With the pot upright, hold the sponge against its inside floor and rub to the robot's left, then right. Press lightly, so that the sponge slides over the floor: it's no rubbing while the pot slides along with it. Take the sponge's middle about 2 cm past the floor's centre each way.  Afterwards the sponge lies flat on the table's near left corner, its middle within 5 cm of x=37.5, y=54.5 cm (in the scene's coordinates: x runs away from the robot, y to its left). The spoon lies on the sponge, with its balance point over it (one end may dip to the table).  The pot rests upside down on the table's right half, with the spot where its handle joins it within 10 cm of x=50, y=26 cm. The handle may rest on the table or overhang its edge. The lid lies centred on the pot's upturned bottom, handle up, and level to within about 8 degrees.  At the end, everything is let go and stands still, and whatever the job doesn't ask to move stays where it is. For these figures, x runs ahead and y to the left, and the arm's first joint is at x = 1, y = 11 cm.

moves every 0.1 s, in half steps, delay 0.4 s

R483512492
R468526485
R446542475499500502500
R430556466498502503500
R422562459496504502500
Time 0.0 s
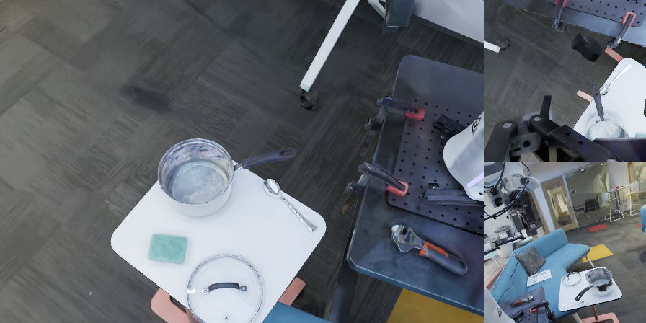C560 R555610383512598515494516401090e664539353

R441546469
R439546467
R433544465495504503500
R422546459496504505500
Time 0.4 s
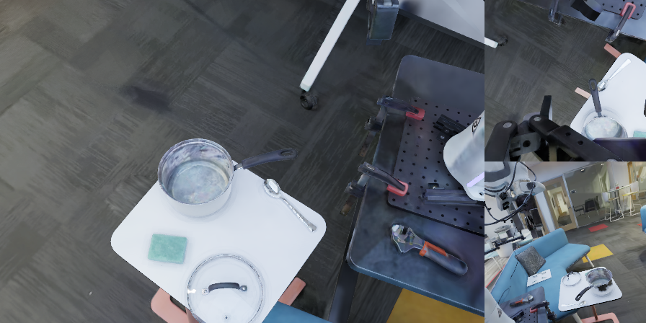C560 R547616380511598515495516401090e659537354

R433536465496504505500
R430540463496504502500
R426542462496504502500
R418548459495504503500
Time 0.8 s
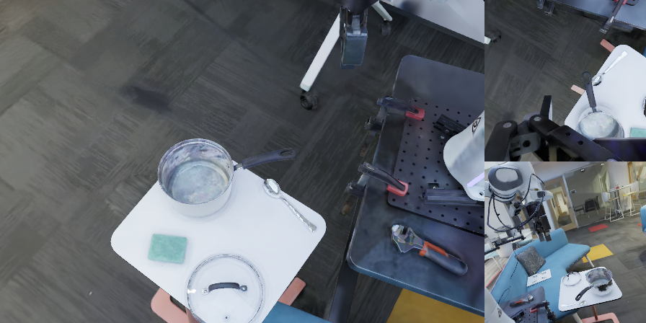C560 R540624376511598514495515401090e650533356

R429540464496504502500
R427542463494504501500
R423544462496504502500
R415548459495504503500
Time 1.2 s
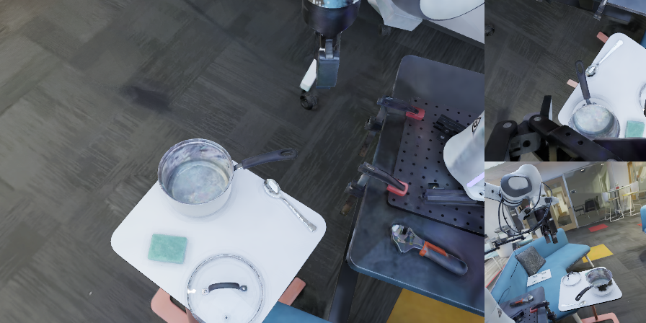C560 R531631372509599513495514401090e640531357

R429540464496504502500
R428544466496504502500
R423546465
R416550465
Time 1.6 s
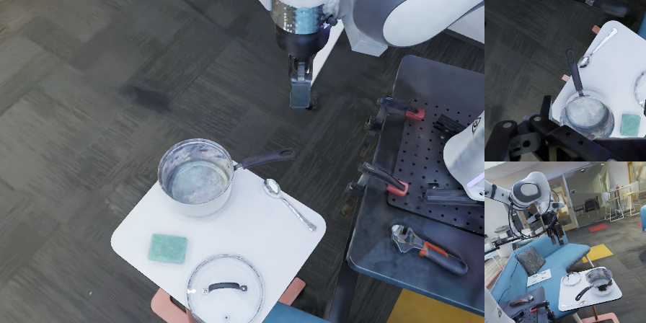C560 R522638368508599511494512401090e629529359

R427542470499504502500
R424544471
R421546471
R414550468500504503500
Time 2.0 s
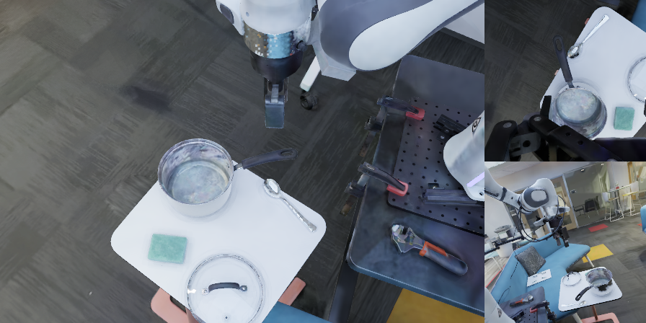C560 R514645363508599509493509401090e618529361

R425544472
R424546471500502503500
R421548471499502504500
R414552468
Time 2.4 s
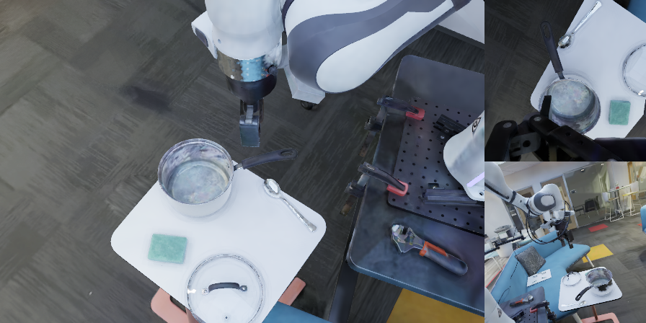C560 R505652358508599507492508401090e606531363

R425544472
R423548472
R419550470500504503500
R412554466499504504500
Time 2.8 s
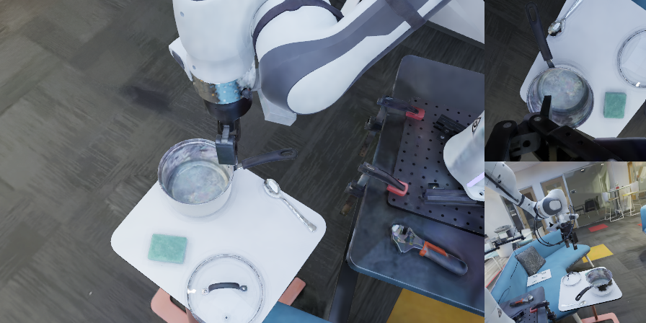C560 R496659354506600506492507401090e595535365

R424546473
R421550474
R419552474501502506500
R413558472501502506500
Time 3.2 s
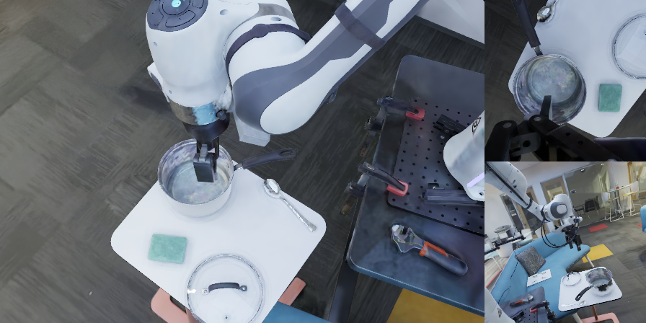C560 R487666350506600505491505401090e585540366

R426550478
R429558477
R427562476502504504500
R423570475501504506500
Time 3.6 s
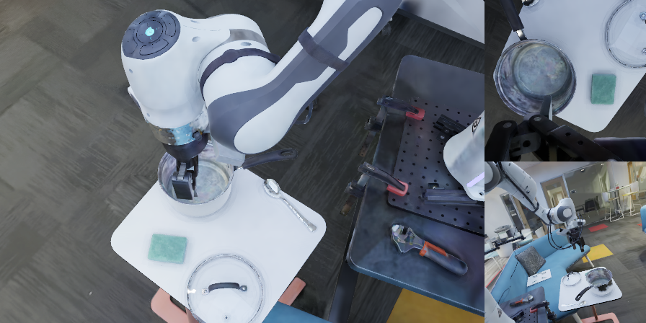C560 R478674345505600503491504400090e575547366

R433560478501504506500
R436568481501502506500
R441572481501502506500
R440580479501504506500
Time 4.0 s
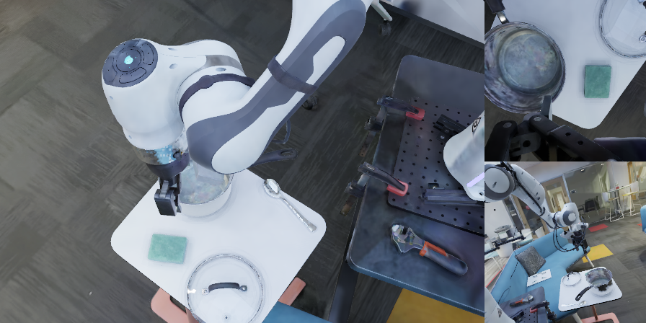C560 R471682341504600502491503400090e567554366

R450568483502504504500
R456570485503502505500
R460566489503502505500
R465562490502502507500
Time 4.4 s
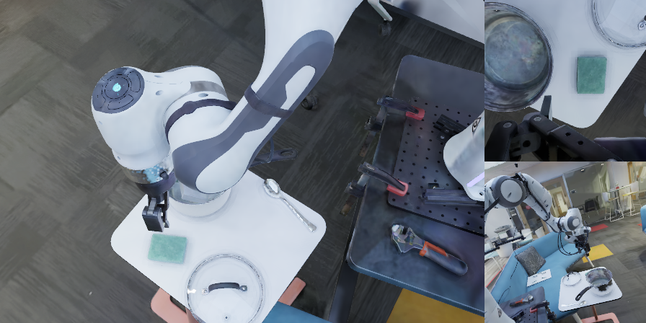C560 R465692338503600500490501400090e560563365

R469556494502502507500
R472546496503502505500
R474532497503502505500
R476526499503502505500
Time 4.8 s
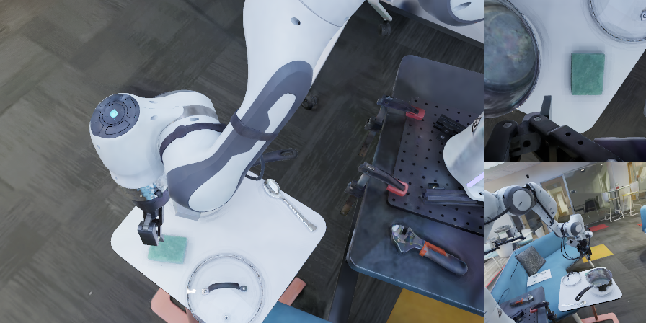C560 R462703335503600499490500401090e555570363

R478520498503502505500
R482520501505502504500
R483522502505502504500
R483522502503502505500
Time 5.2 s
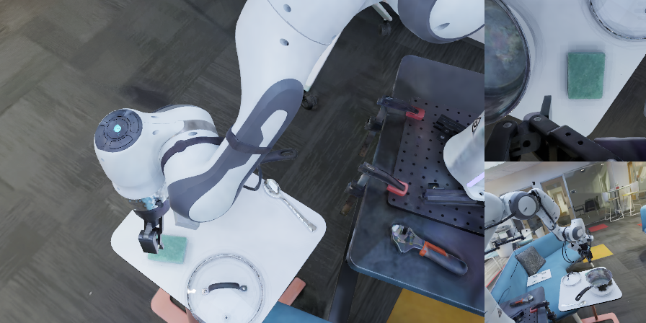C560 R461709334502600499490499401090e552575363

R482522501503502505500
R483516502503502505500
R483510502505502504500
R482506504505502504500
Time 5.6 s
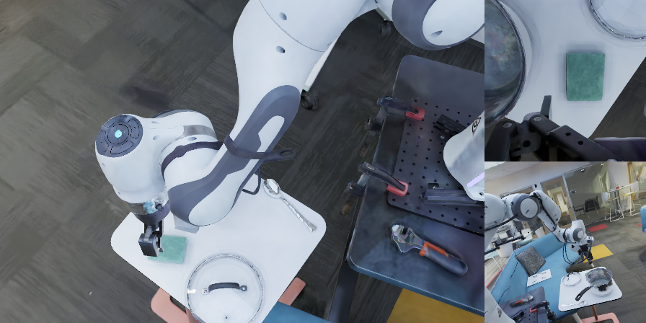C560 R461712333502600498490499401090e551577362

R482502504505502504500
R483502505505502504500
R486502504505502504500
R488502503
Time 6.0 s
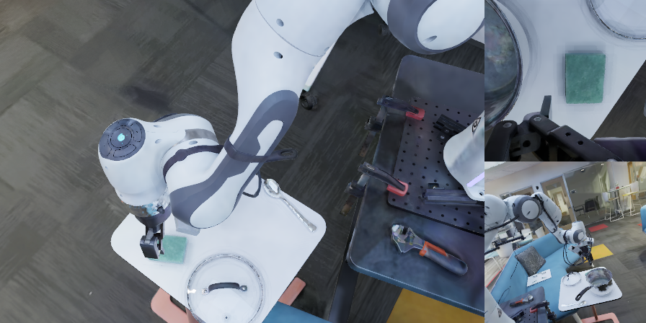C560 R461713333502600498489498401090e551578362

R492502501
R494502501
hold
hold
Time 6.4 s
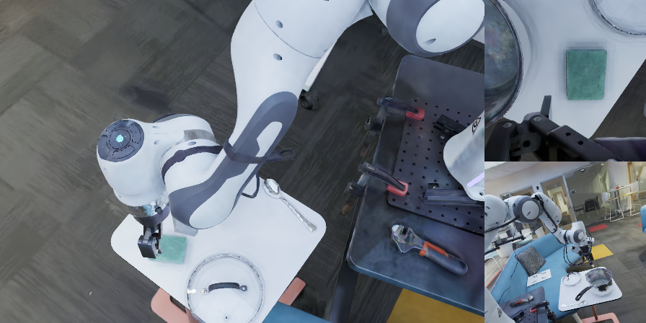C560 R459713334501600499489500401090e551579362

hold
hold
hold
R501514498
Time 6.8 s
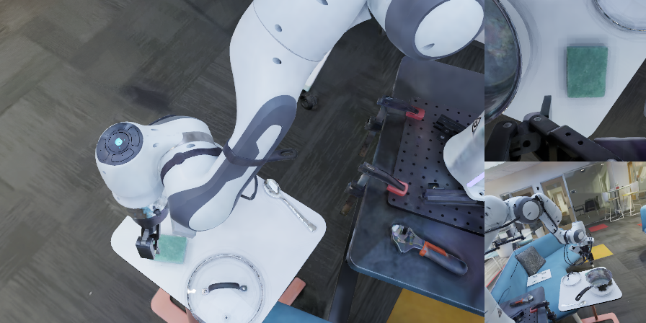C560 R459714334500600500489500401090e550580361

R501530498
R501558498500500500491
R500582497500500500491
R498574496500500500494
R494572495
R491564495
R490552497
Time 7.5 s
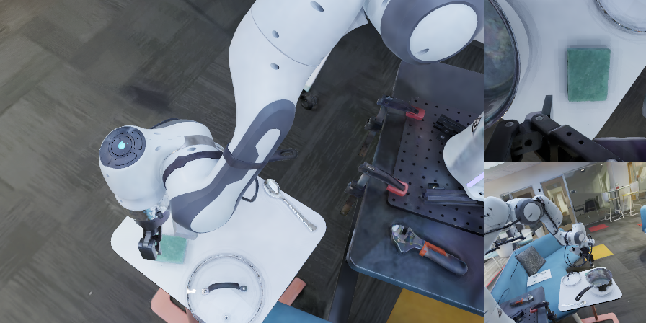C560 R459719334500600500489500401081e549583361

R491546498
R491540498
R493534499
R493528499
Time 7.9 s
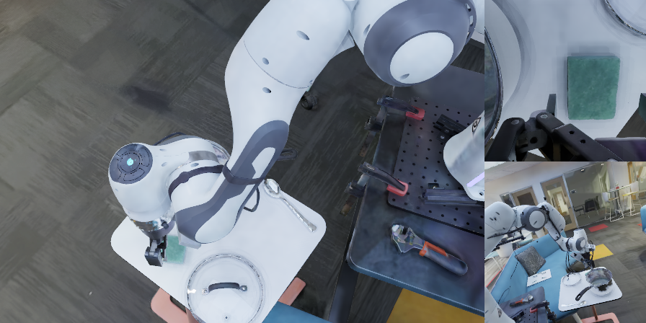C560 R460730333501600500489500401082e547590360

R493524499
R493520499
R493520499
R496520499
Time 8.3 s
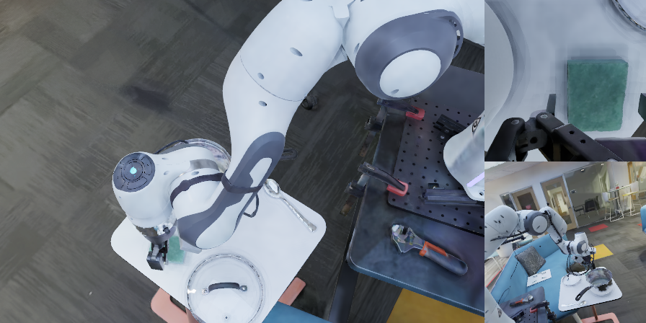C560 R459736333501600500489500401082e546595360

R496516499
R496510499
R496506499
R496502499
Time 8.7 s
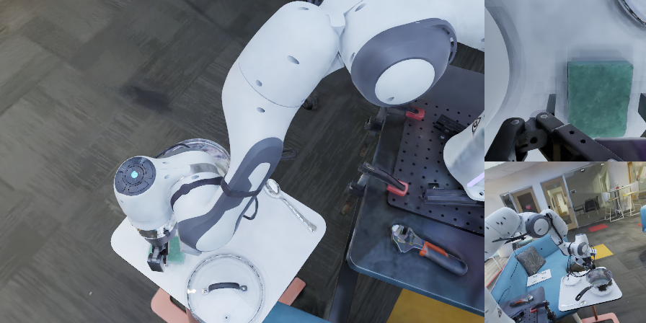C560 R459739333501600500488500401082e545598359

hold
hold
hold
hold
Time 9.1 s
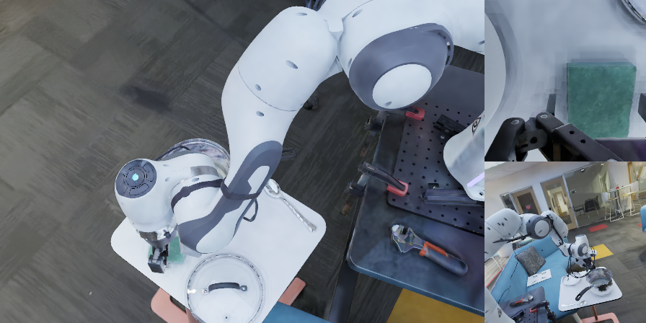C560 R459740333500600500488500401082e545599359

hold
R502500501500500500460
R502500501500500500460
R500500500500500500460
R500498500500500500460
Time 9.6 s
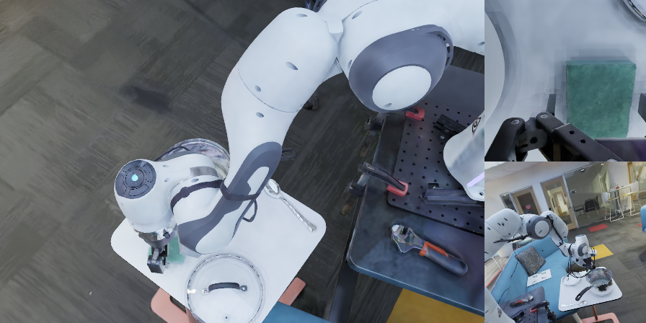C560 R459740333500600500489500401082e545599359

R500498500500500500460
R500498500500500500460
R500500500500500500460
R500500500500500500460
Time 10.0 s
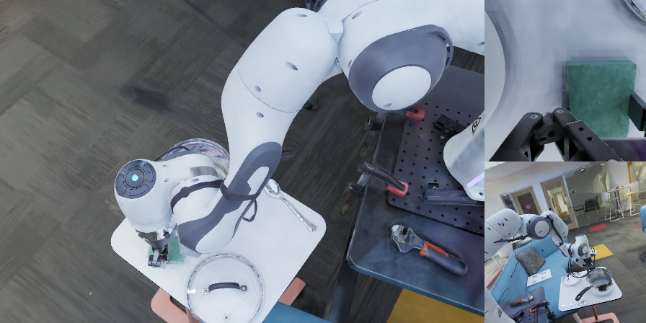C560 R459740333500600500489500401050e545599359

hold
hold
hold
hold
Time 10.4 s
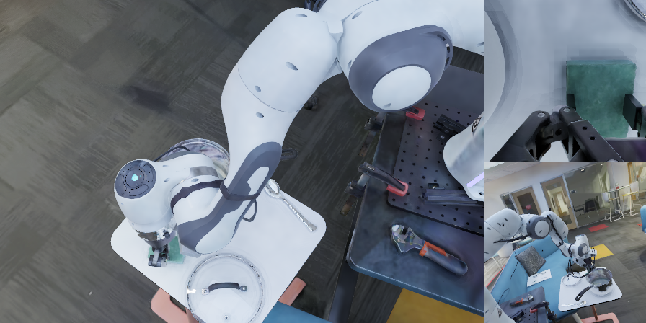C560 R458740333500600500488500401050e545599359

R502478501500506500490
R502458501500514500490
R503416505500528500490
R508378506500538500490
R522360514500546497490
R537356521499552494490
R552372531499554492490
R559392539500556490490
R565414546499556489490
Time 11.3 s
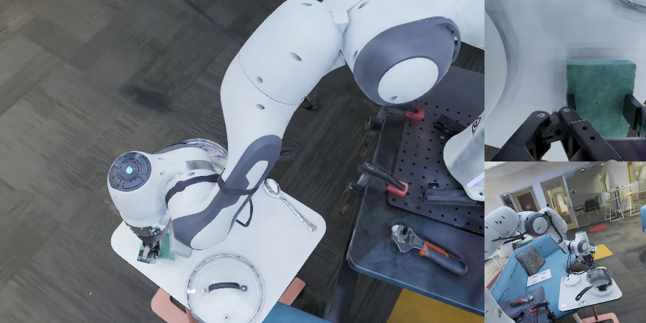C560 R454729333496600500473499404050e547592359

R566430549497556490490
R566444552499558492490
R566452552499558492490
R565460553498556493490
